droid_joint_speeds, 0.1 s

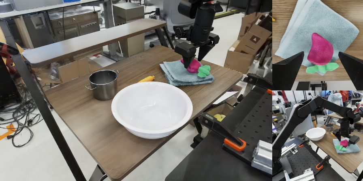R joints -12 140 112 -57 -1 -12, 479 -97 59, 9 0 -100, 0 -100 0, 78. Camera 138 465 380, 63 -52 -58, -65 -76 -3

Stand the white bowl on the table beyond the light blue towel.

[0.10, -0.73, -0.70, 0.09, -0.28, 0.34, 0.23]
